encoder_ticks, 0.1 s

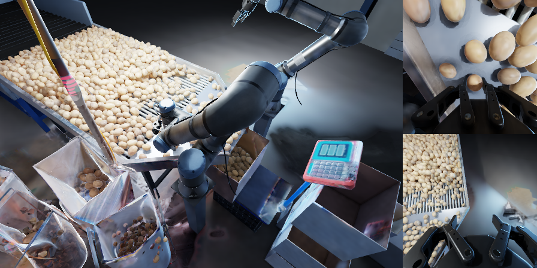R joints -73 -54 -111 -76 82 14, 376 -447 638, 50 1 -87, 1 -100 -1, 87. L joints -82 -69 -157 -44 90 -25, 235 284 227, 0 0 -100, 53 -85 0, 39. Camera -318 678 1110, 43 -48 -76, -75 -66 -1
1219,1438,782,1184,2986,2208,87,1116,1264,262,1547,3075,1769,39

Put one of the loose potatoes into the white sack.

1219,1438,782,1184,2986,2208,87,1118,1301,279,1493,3075,1771,0
